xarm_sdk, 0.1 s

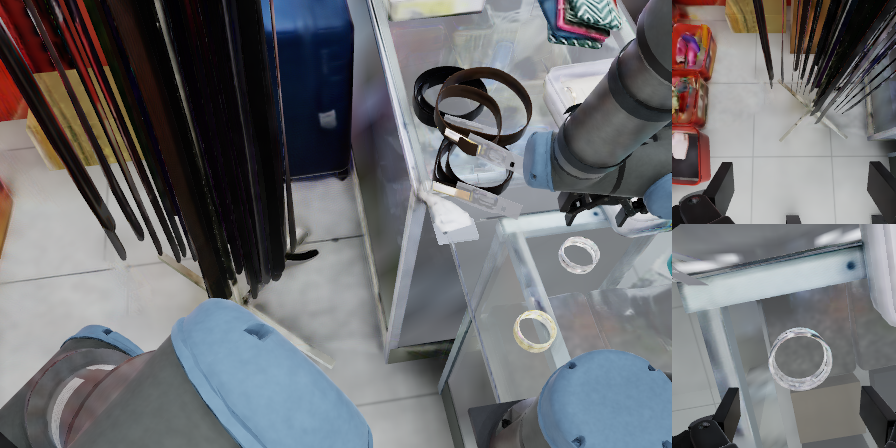R 383 -539 115, 1 0 -100, -18 -98 -1, 80. L 377 370 608, 47 -2 -88, 0 -100 2, 88. Camera -152 -15 1032, 54 -9 -83, -16 -99 0
right.set_servo_cartesian([382.8, -539.0, 115.4, -179.7, -0.3, -10.1])
right.set_gripper_position(774)
left.set_servo_cartesian([376.7, 370.3, 608.4, 178.8, -28.0, 0.5])
left.set_gripper_position(850)

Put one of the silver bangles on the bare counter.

right.set_servo_cartesian([382.3, -541.2, 75.2, -179.6, -0.2, -10.0])
right.set_gripper_position(778)
